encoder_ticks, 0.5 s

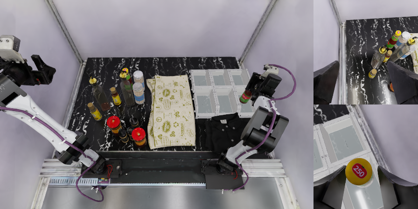R joints -31 91 55 10 -10 -4, 410 -520 160, 85 -31 -42, -35 -94 -2, 56. L joints 55 82 127 -78 57 28, 249 439 475, 95 -9 -30, -9 -100 1, 86. Camera -189 13 951, 51 1 -86, 0 -100 -1
1695,3082,2676,2162,1935,2007,56,2673,2980,3495,1163,2694,2364,86

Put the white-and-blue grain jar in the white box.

1687,2880,2660,2021,1865,1978,56,2673,2980,3495,1163,2694,2364,86
